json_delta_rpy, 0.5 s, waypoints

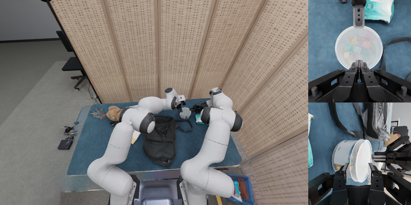R 619 -344 81, -4 88 -47, -2 47 88, 36. L 613 -238 90, 3 -43 -90, -100 -5 -1, 2. Camera -114 -11 1091, 64 3 -77, 1 -100 -3

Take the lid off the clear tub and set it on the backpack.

{"right": {"position": {"x": -0.5, "y": 1.7, "z": 12.2}, "rotation": {"roll": 0.4, "pitch": 0.0, "yaw": 0.0}}, "left": {"position": {"x": -4.6, "y": -0.3, "z": -15.9}, "rotation": {"roll": 0.4, "pitch": 0.2, "yaw": 0.0}, "grip": 0.01}}
